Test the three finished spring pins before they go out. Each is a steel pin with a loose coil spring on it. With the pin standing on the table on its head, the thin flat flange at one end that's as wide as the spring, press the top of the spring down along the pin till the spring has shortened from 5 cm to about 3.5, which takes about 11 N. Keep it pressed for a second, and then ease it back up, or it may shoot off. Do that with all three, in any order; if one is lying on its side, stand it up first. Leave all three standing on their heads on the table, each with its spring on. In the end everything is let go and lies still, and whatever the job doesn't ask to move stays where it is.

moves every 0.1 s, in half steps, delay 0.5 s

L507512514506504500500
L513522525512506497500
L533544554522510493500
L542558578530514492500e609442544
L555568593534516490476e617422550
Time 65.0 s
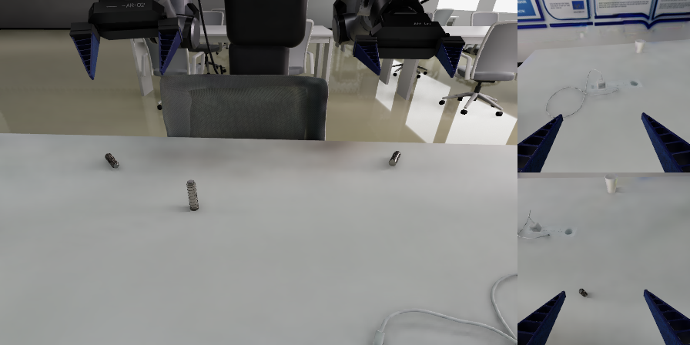C530 R450528365513560421401504487104e441521470 L559527364485528405401500516103e575518496

L551568595534518490476
L555570597533516488464
L555572597535516486476
L553576593539518484460
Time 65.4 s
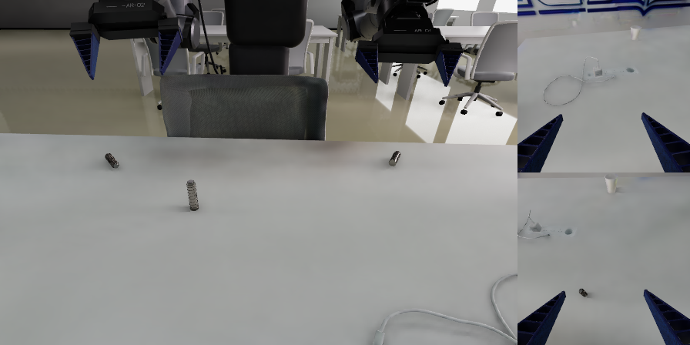C530 R450528365513560421401504487104e441521470 L564535374479542412403500523103e585512500

L551578589541520482472
L537568562537520482482
L522556537533518484495
L507532510521512489500
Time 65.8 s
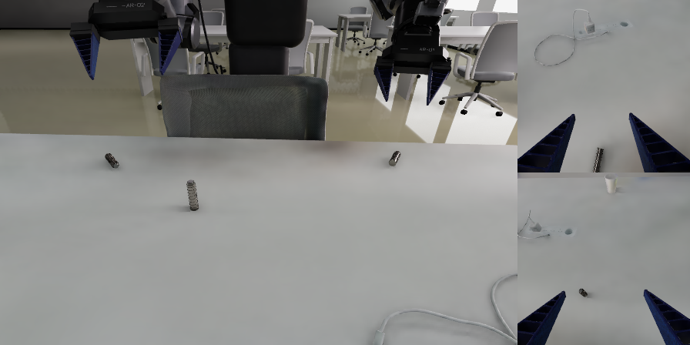C530 R450528365513560421401504487104e441521470 L575551396472566431407500537054e606494506

L500518500512506493500
L498508498506504498500
hold
hold
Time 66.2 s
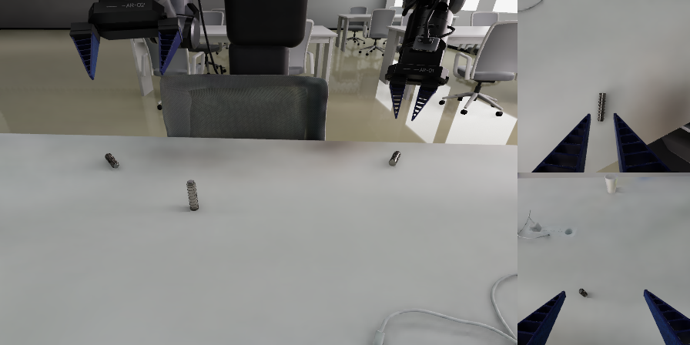C530 R450528365513560421401504487104e441521470 L581563407473583452412500548030e614486502

hold
hold
L502512502
L506524504
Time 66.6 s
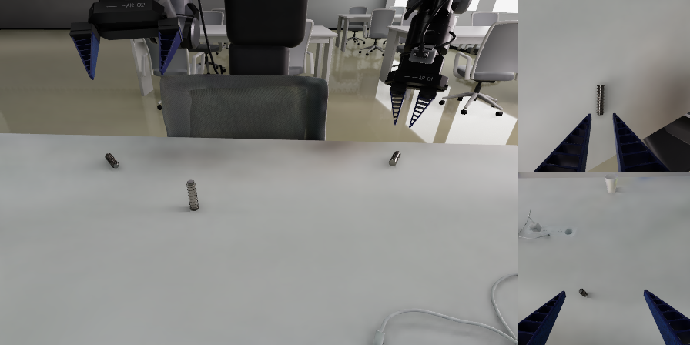C530 R450528365513560421401504487104e441521470 L581566407474587457414499551030e616487497

L508538506498502500500
L510548505
L508542506500502500500
L504526502
L500510498
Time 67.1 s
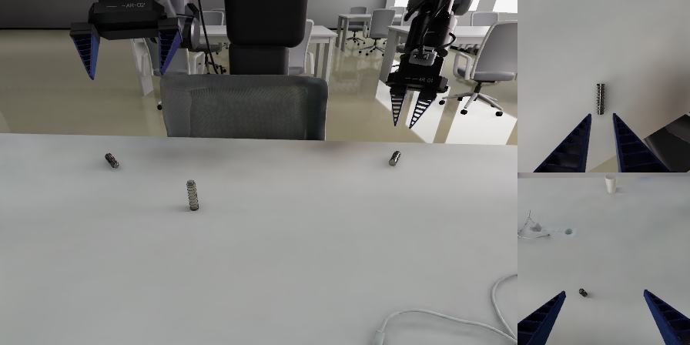C530 R450528365513560421401504487104e441521470 L582568408474587458414499551030e616487497

hold
hold
hold
hold
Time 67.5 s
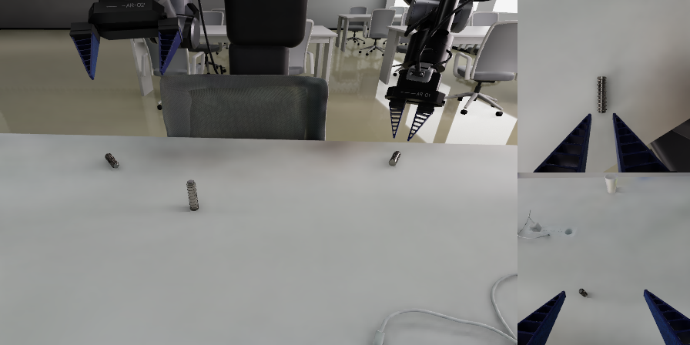C530 R450528365513560421401504487104e441521470 L584576409473587458415500553030e615489497

hold
L500512498
L498524496500498500500
L496536494
L496540492
L498530494
L500520498
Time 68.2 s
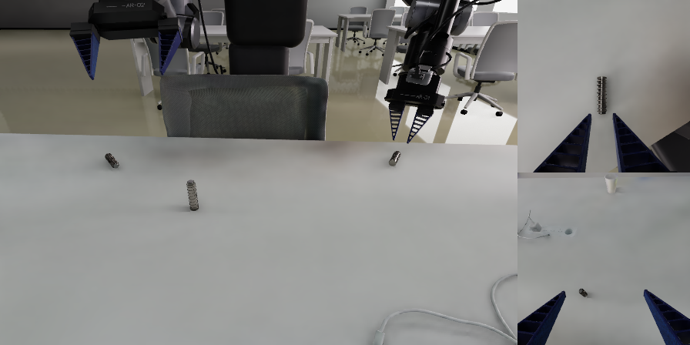C530 R450528365513560421401504487104e441521470 L583577408473586457415500553030e614491496

L500508498
hold
L500500500500498500471
L500500500500498500471
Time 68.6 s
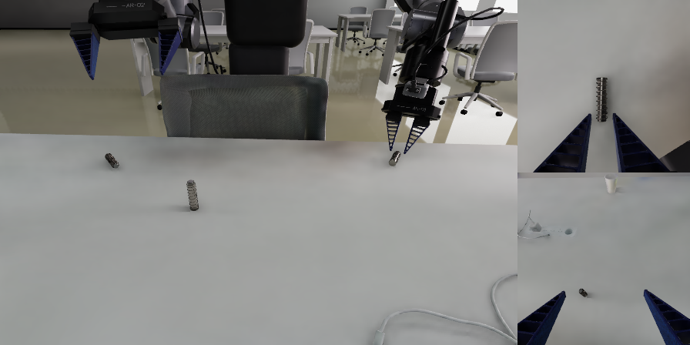C530 R450528365513560421401504487104e441521470 L583584407473587457415500552030e612494495

L500500500502500500483
L500500500502500500486
L500500500500500500486
L500500502500498500486
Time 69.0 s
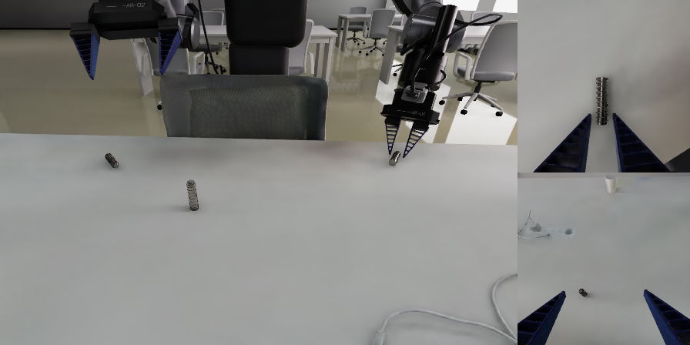C530 R450528365513560421401504487104e441521470 L583585407474586457415500552017e611495494

hold
hold
hold
hold
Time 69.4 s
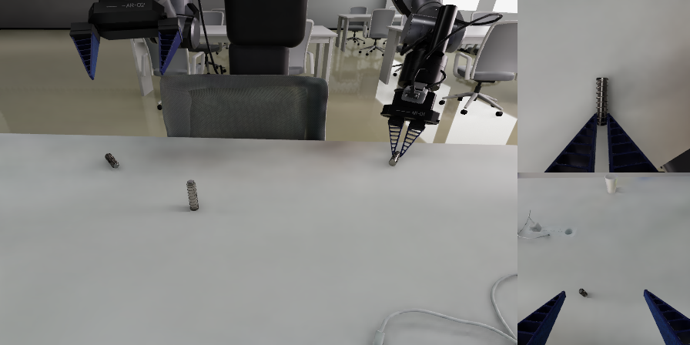C530 R450528365513560421401504487104e441521470 L582585407474587457415500552015e611495494

L510494499500494500490
L520488499500488500490
L544488498500474500490
L562490499500460500490
L572496500500454498490
L570500498500454498490
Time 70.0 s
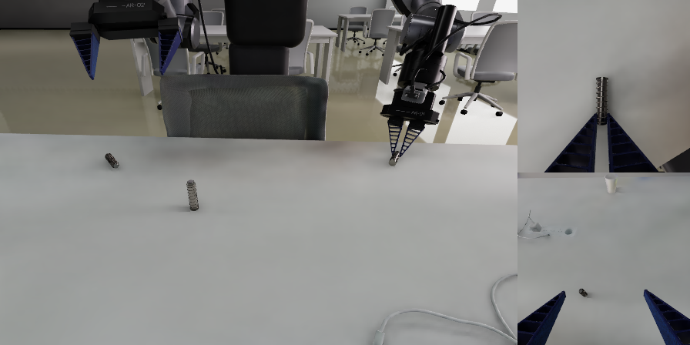C530 R450528365513560421401504487104e441521470 L583584407475587457413499550015e611495495

L560504499498462500490
L552508499498468500490
L536510502500478500490
L520510501500488500490
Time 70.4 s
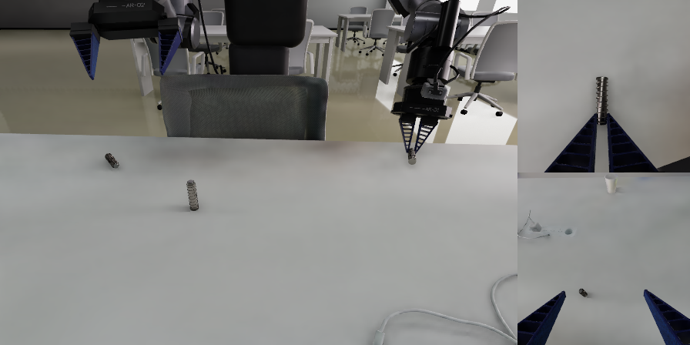C530 R450528365513560421401504487104e441521470 L595583407487587452404500526015e608496499

L508506498
L502502498
hold
hold
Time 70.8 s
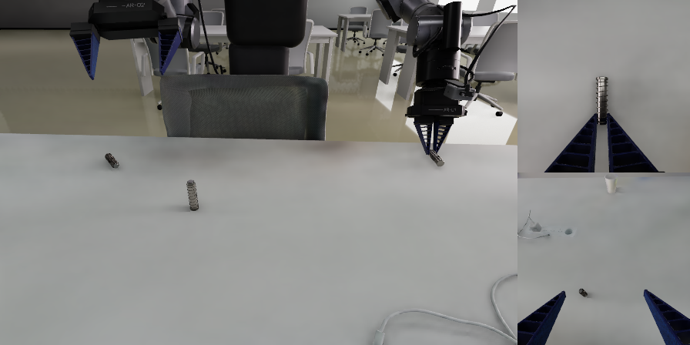C530 R450528365513560421401504487104e441521470 L605584407498587450400500504015e604499502

L502500498500500500514
L502500498500500500512
L500500500500500500510
hold
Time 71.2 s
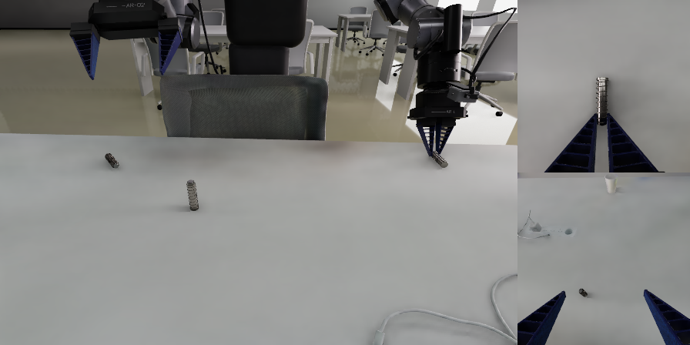C530 R450528365513560421401504487104e441521470 L606585407499587450400500502015e603500502

hold
hold
L500484504
L500468508496500500500
L503462512476500499500
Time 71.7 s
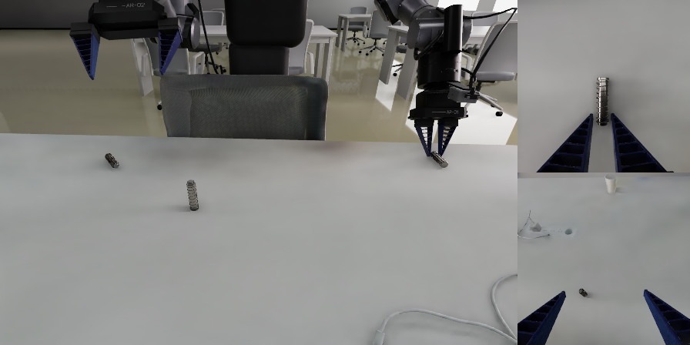C530 R450528365513560421401504487104e441521470 L606585407499587450400500502025e603500503

L501466514458500500500
L501484524452498503500
L503494522450498503500
L501510524458498502500
L503518520466500500500
L501518514478500499500
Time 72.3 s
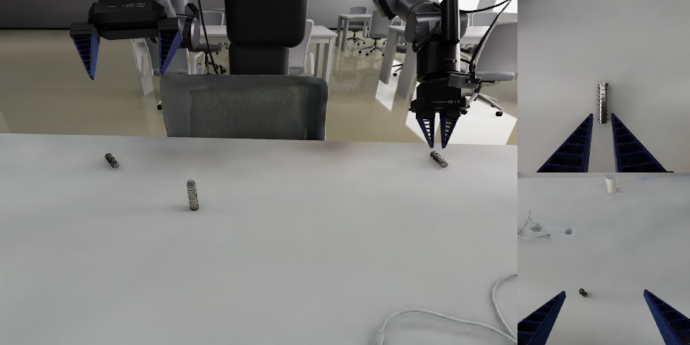C530 R450528365513560421401504487104e441521470 L605577407499577436400500503026e602496509

L498514508488500501500
L498506502
L500504502
hold
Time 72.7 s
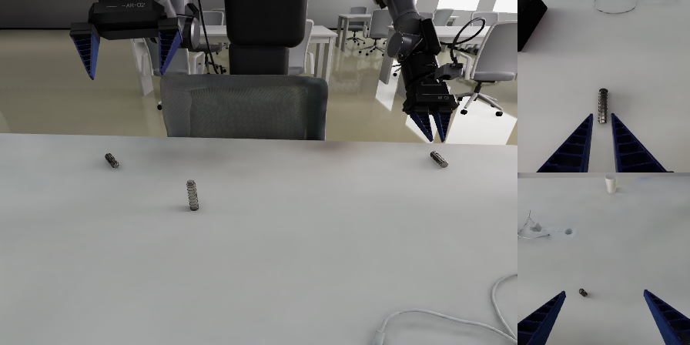C530 R450528365513560421401504487104e441521470 L606576409498550414400500502026e602490516

hold
L500512498500504498500
L500520494500506500500
L499528490500506500500
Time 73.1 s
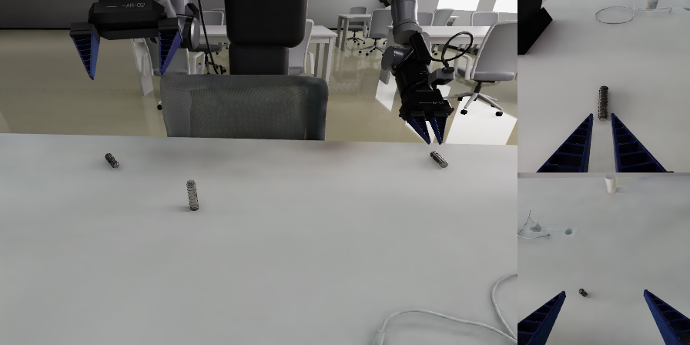C530 R450528365513560421401504487104e441521470 L606577410498546411400499501026e605490513

L499532488
L500524492
L500516494
L500508498
hold
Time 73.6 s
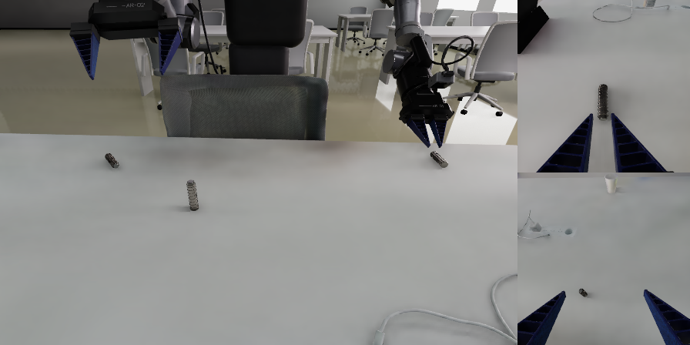C530 R450528365513560421401504487104e441521470 L606580409496545411400499504026e606491510

L498500500500502500474
L498500500500502500474
L500500500500500500486
L500500500500500500486
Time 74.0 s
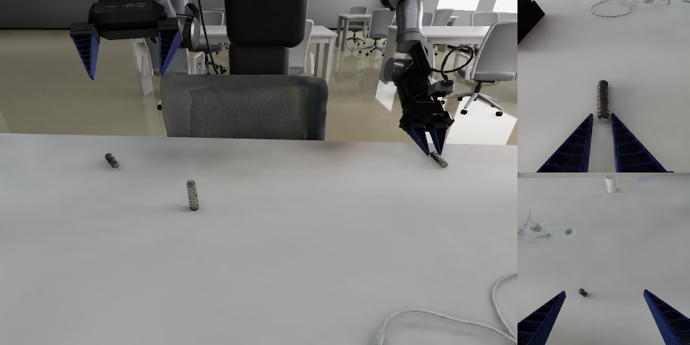C530 R450528365513560421401504487104e441521470 L606584408495545411400500505026e607494506

L500500500500500500486
hold
hold
hold
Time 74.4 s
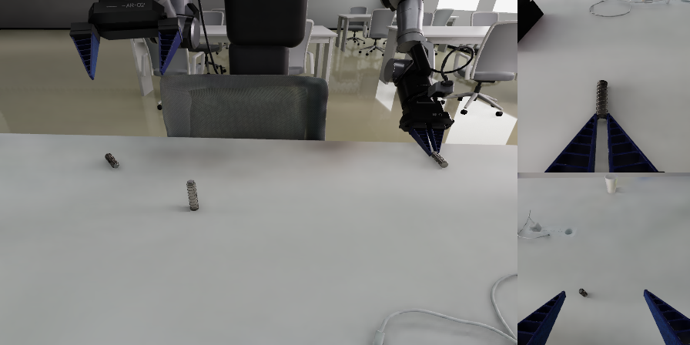C530 R450528365513560421401504487104e441521470 L606584408495545411400500506015e608493506

hold
L502498500508504500490
L502494500514508499490
L506486498528514496490
L508478496540520496490
L510474491548524491490
L507472488549526489490
L503472480549526487490
L501474478549528483490
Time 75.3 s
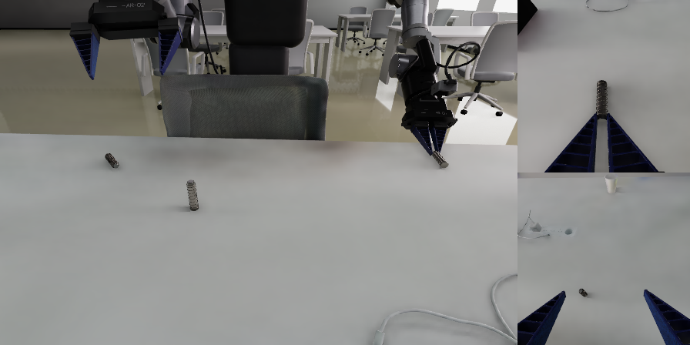C530 R450528365513560421401504487104e441521470 L606583407490555417401500511015e612487503

L497476476549528481490
L499476474547528479490
L496478468545528478490
L494482464545526476490
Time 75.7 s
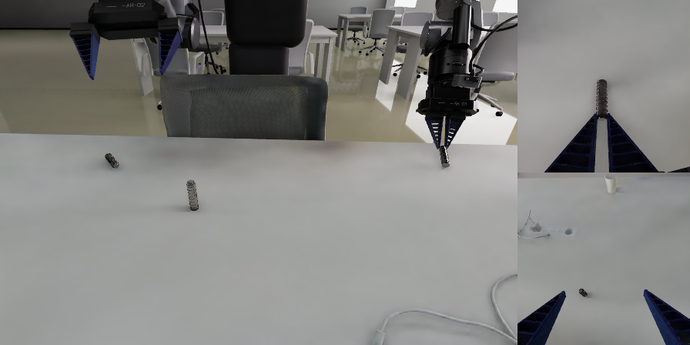C530 R450528365513560421401504487104e441521470 L609579406484582445404500528015e623473489

L488488465543526474490
L488490465541526472490
L484494467540526470490
L482498469540526468490
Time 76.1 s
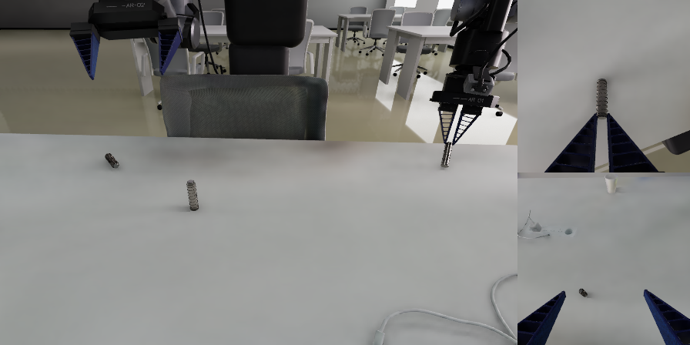C530 R450528365513560421401504487104e441521470 L609574403490598481412500547015e625469466

L483500475532522470490
L485500479527518473490
L493500488519512481490
L493500490511508487490
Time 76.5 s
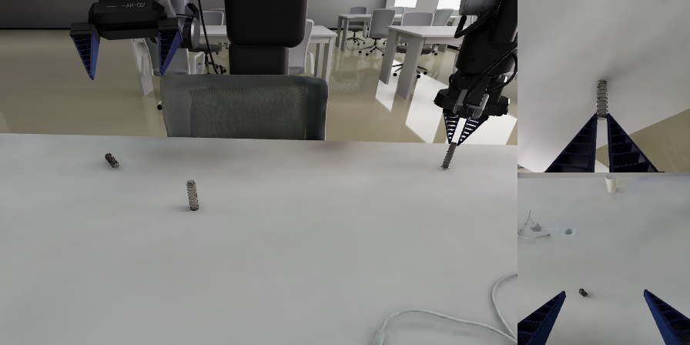C530 R450528365513560421401504487104e441521470 L607573397510599513423500563015e615479445

L502500496506504492490
Le495492490
Le504490496
L504498500
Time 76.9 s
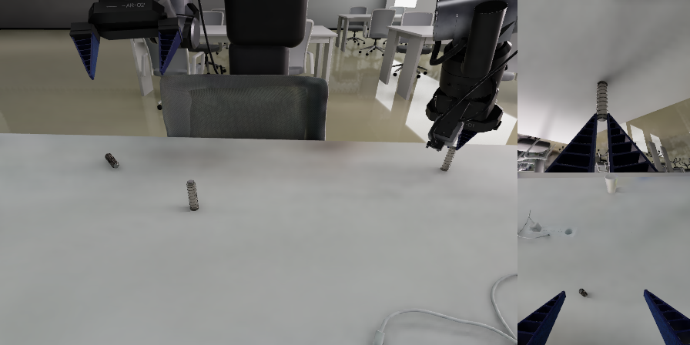C530 R450528365513560421401504487104e441521470 L604573393530591529432499574015e600485429

hold
hold
hold
hold
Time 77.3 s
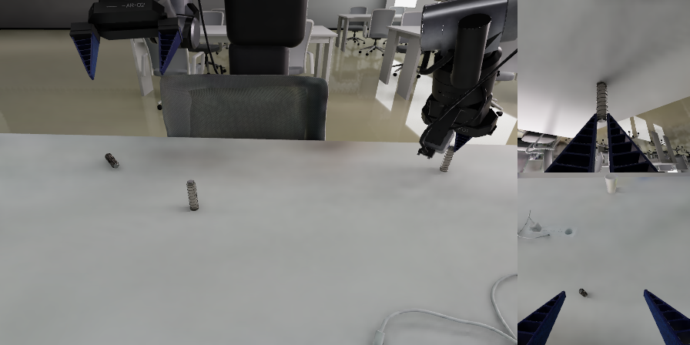C530 R450528365513560421401504487104e441521470 L604573393534589531434500575015e595485426

L500506500
L498512502
L496518504
L496524504
L496524504
L496522506
L496516504e498498498
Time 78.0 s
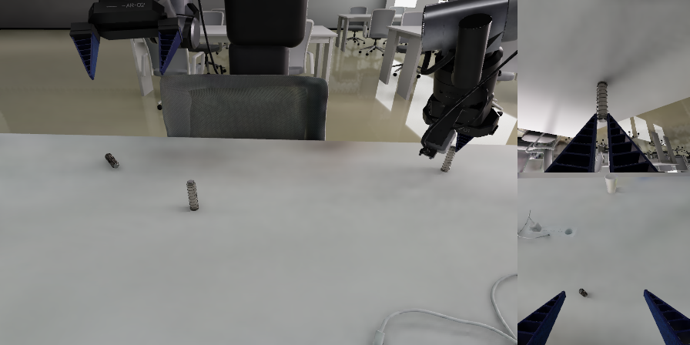C530 R450528365513560421401504487104e441521470 L604574393534589531433500575015e595485425

L496510504e502496498
L496506504
L496508504
L496508504
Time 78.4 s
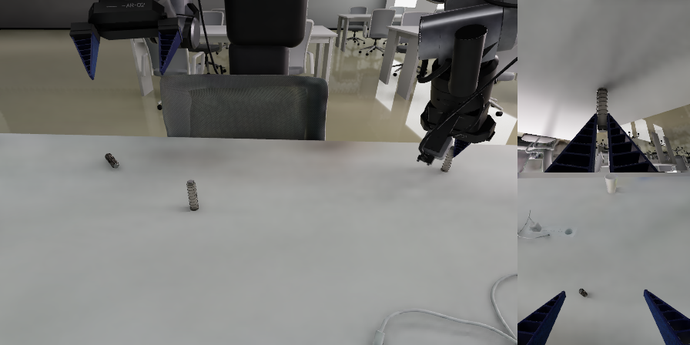C530 R450528365513560421401504487104e441521470 L604577393535589530433501574015e594486425

L496508504
L496506504
L496506504
L496508504
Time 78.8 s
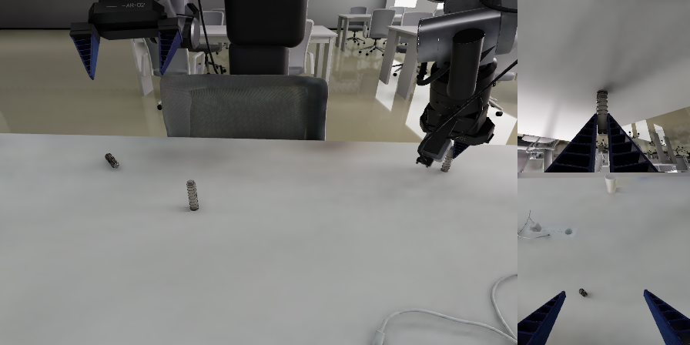C530 R450528365513560421401504487104e441521470 L604577393535589531433500575015e593486425

L496508504
L496506504
L496506504
L496508504
L496508504
L496506504
L496506504
L496508504
L496508504
L496506504
L496506504
L496502504
L496496504
L498488502
L498484502
L498482500
L498482498
L498486498
L498490498e508480496
L498494498e506482496
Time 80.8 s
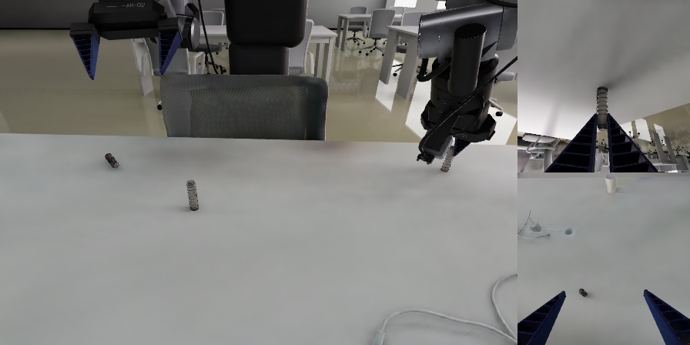C530 R450528365513560421401504487104e441521470 L604575393535589531434500575015e595485425

L502496498
hold
hold
hold
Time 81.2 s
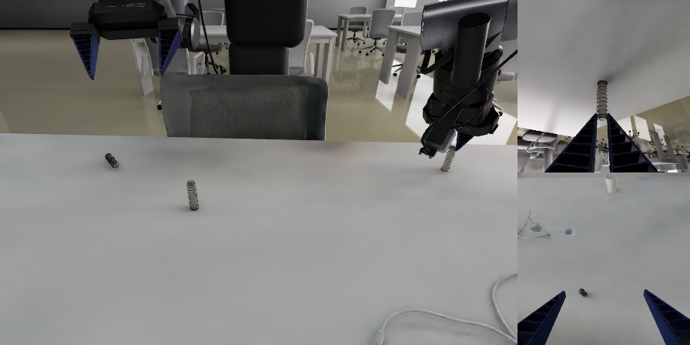C530 R450528365513560421401504487104e441521470 L604573393534589531433499574015e596483425

hold
R508514498502496500500 L500500500500500500514
R516528497504490502500 L500500500500500500512
R532562496506482504478e455494515 L500500500498500500510
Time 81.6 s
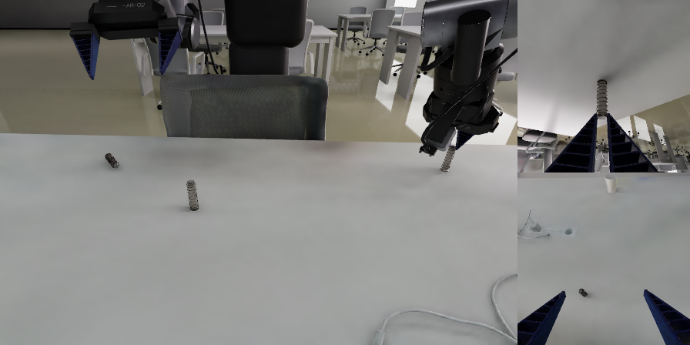C530 R450528365513560421401504487104e440521471 L604572393534589531434500575015e596482424

R544588496508474504478e441490515
R550610499512470507460 L498484498
R552608497512470507461 L494466494
R548592491512472507460e464488472 L487436485491500513500e542446508
R537576484508474508474e460484458 L481418481479500523500e570426526
R523550483506480506487 L487416479470500530539
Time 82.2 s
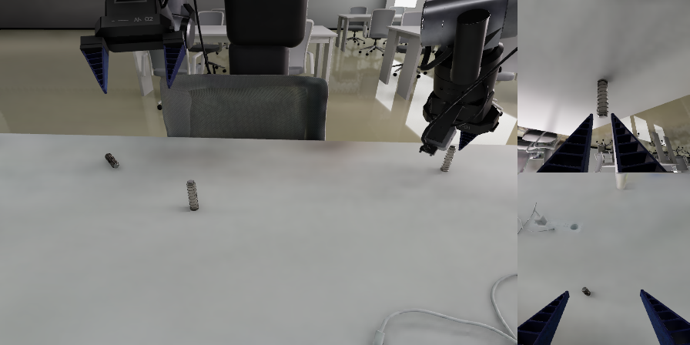C530 R456538364521562425403503475083e435520471 L604572393534589530434500575025e597480424

R515532487506488504500 L475428483466502536539
R505510490500494502500 L485448491475502527540
R504504498 L490466495485502519523
L494486498492500508511
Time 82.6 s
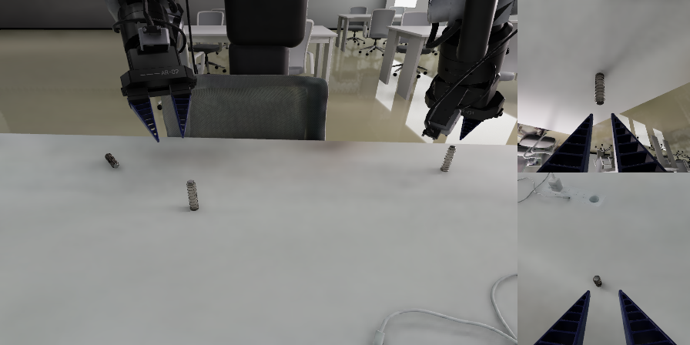C530 R465557362532569435410500456030e429519469 L603561391527593525433500574025e604473428

Re488496497 L500494500
Re488496497
hold
hold
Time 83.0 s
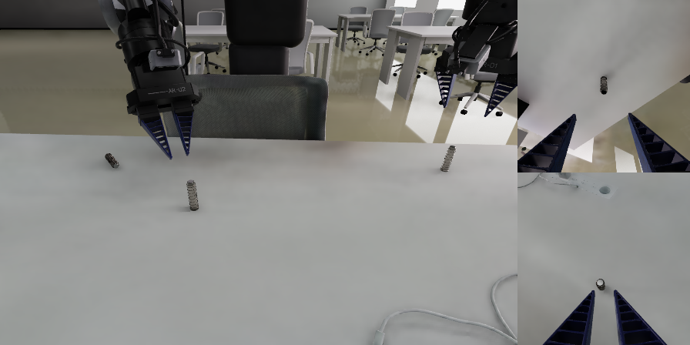C530 R467560360535570438413500451027e427517464 L599550388507599507433499575078e616462437

hold
hold
hold
hold
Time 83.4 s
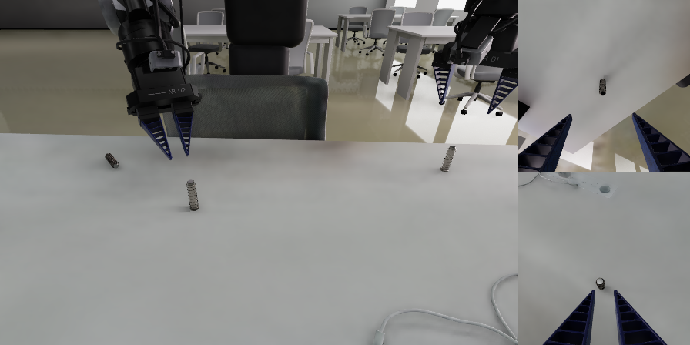C530 R467561361535571438413500451027e426517464 L599549388506600506433500574080e617461439

hold
hold
R502512502
R506522504
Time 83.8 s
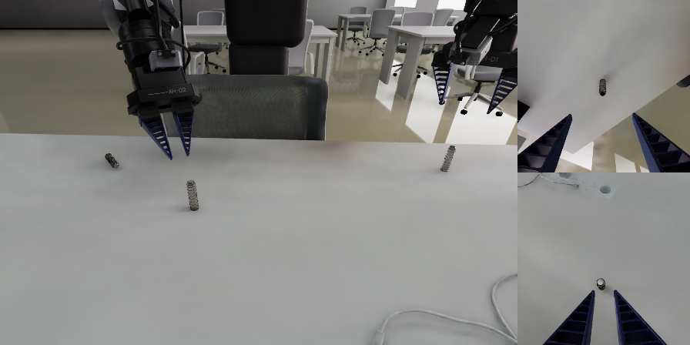C530 R467561360535571438413500451027e426517464 L599549388507600506433500574080e617461439

R512538499
R518548491
R517546483
R517536479e505496474
R511522483e497494476
R505516490
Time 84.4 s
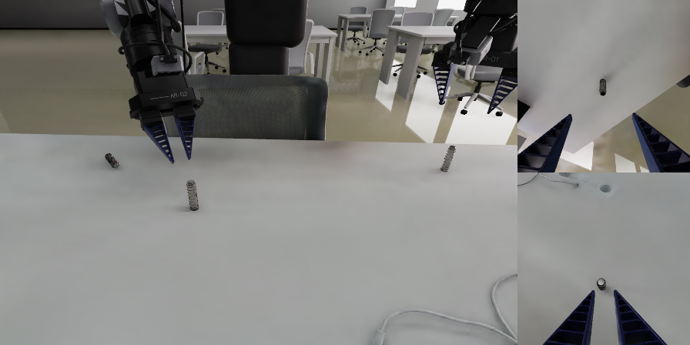C530 R468565360535570438413500451027e427517464 L599549388507600506433500574080e617461439

R502508496
hold
hold
hold
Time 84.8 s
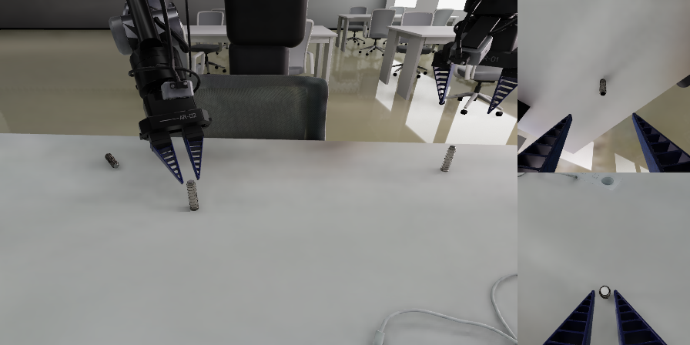C530 R471572356535570438413500451027e429517461 L599549388507600506433500574080e617461439

hold
R502500500500500500473
R502500500500500500473
R502500500500500500486
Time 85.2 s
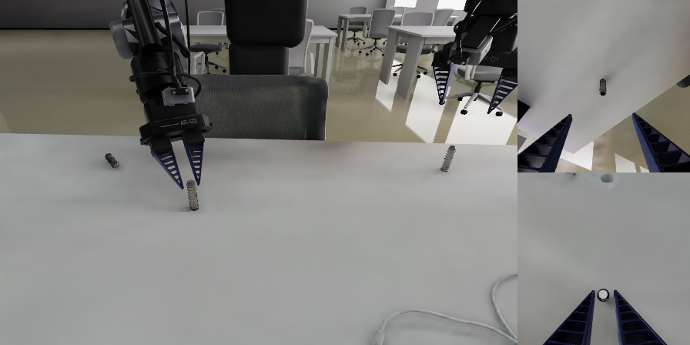C530 R471573356535571438413500451027e429517460 L599549388507600506433500574080e617461439

R500500500500500500487
R500500500500500500487
hold
hold
hold
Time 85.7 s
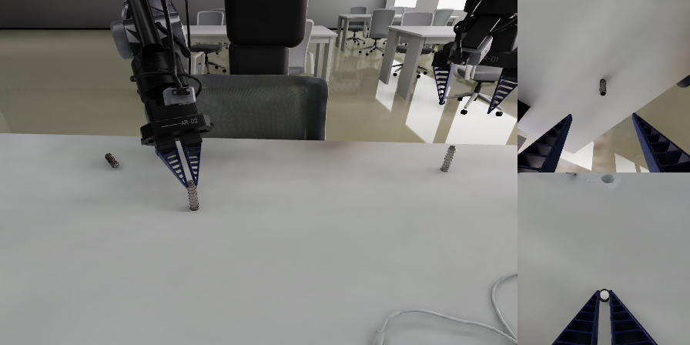C530 R472573356535571438413500451015e429517460 L599549388507600506433500574080e617461439

hold
R498506502
R498514502
R496526506
R495534512
R495534514
R495534516e488496503
R495528516e488496501
R495522516506500502490
R495520514506500502490
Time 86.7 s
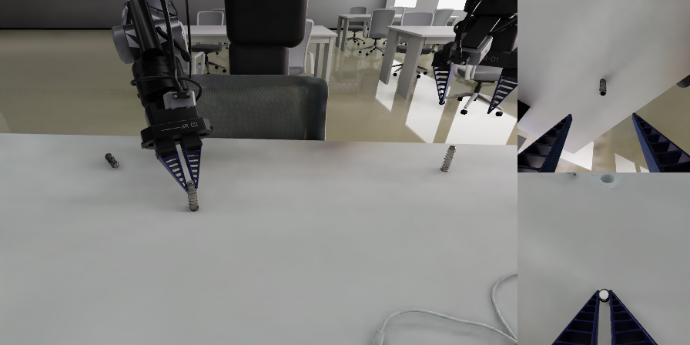C530 R472575356535569437413499451015e429517461 L599549388507600506433500574080e617461439

R495520514506500502490
R495520514506500502490
R495520516506500502490
R495520516506500502490
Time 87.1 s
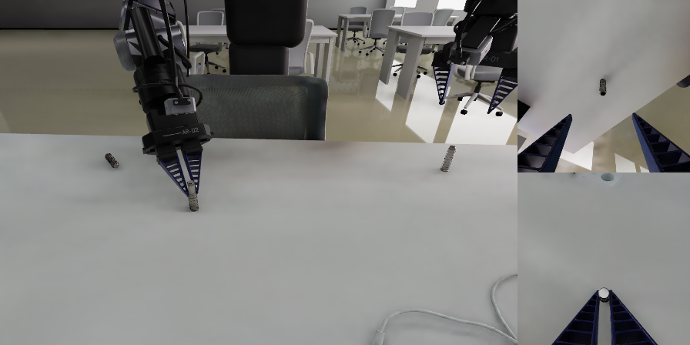C530 R472577356535568436413499451015e428517461 L599549388507600506433500574080e617461439

R495520516506500502490
R495520516506500502490
R495520516506500502490
R495520516506500502490
R495520516506500502490
R495520514506500502490
R495520514506500502490
R495520516506500502490
R495518516506500502490
R493518516506500502490
R495518516506500502490
R495520516506500502490
R495520516506500502490
R495514514506500502490
R497506512506500502490
R496498508506500502490
R498490504
R498488502
R498486502
R496488500
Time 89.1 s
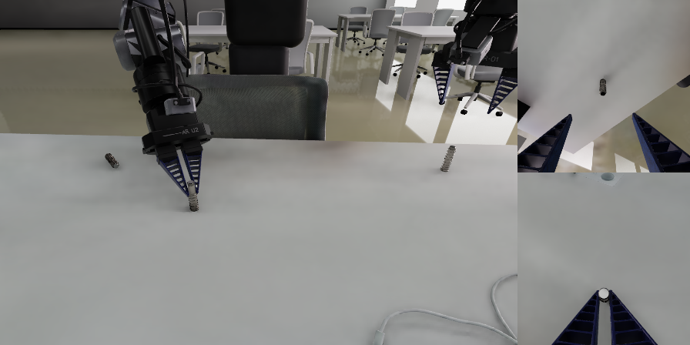C530 R472576356536569437413500451015e428516460 L599549388507600506433500574080e617461439

R496490500
R496494498
R496496498
R496498498
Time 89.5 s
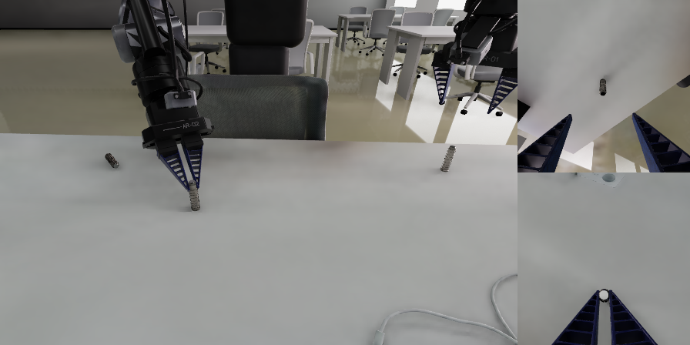C530 R472574356535570438413500451015e427516460 L599549388507600506433500574080e617461439

R496500498
R496500498
R496498498
R496500500
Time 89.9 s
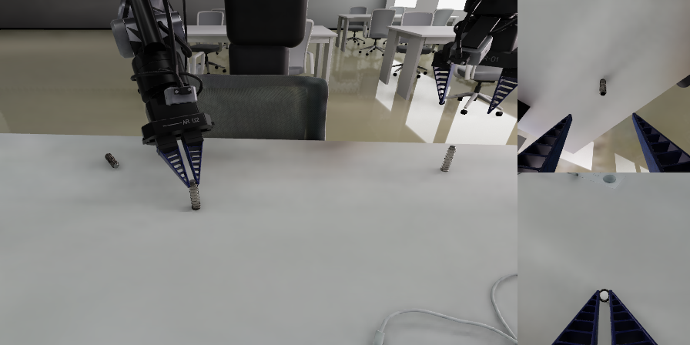C530 R472573356535571439413501450015e427516459 L599549388507600506433500574080e617461439

hold
hold
hold
R498500500500500500514
R500500500500500500513
R500500500500500500510
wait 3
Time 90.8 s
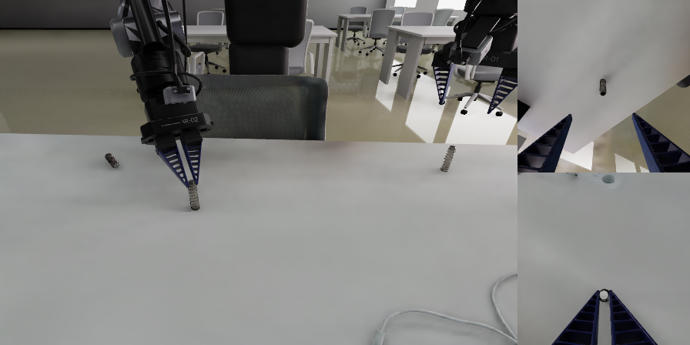C530 R472572356535571439413500451016e427516459 L599549388507600506433500574080e617461439

R494486508
R489470515
R458456536504500502500
R435448556508500506500
R412458567513500509500
R410466571514500507500
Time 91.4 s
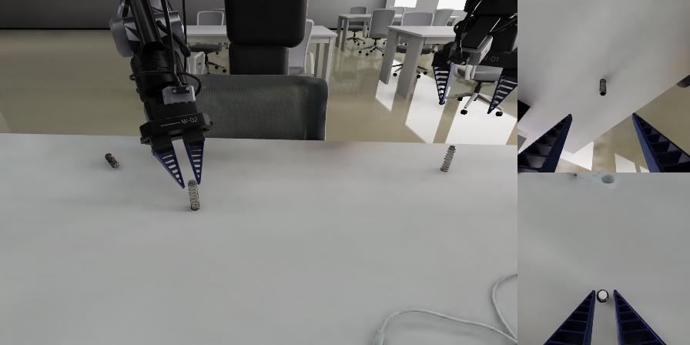C530 R472571357535571439413500451026e425515460 L599549388507600506433500574080e617461439

R400480574515502509500
R400486574513500509500
R400494576515500509500
R396498574515500509500
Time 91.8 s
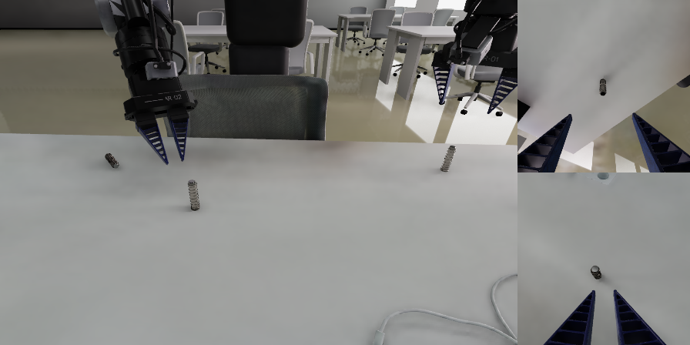C530 R460563367533575443413501450026e416512466 L599549388507600506433500574080e617461439

R398506574517500509500
R396512574517502511500
R411520561519502511500e479474527
R423526550521500511500e486482509
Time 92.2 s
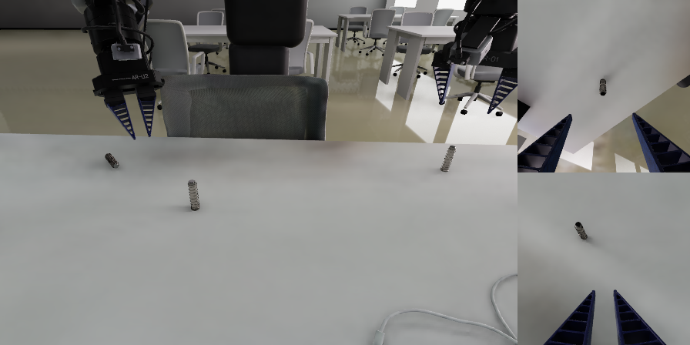C530 R440560382528583452413501451026e404505476 L599549388507600506433500574080e617461439

R455524526517500509500
R477522511512502507500
R496512502506500504500
R498504500
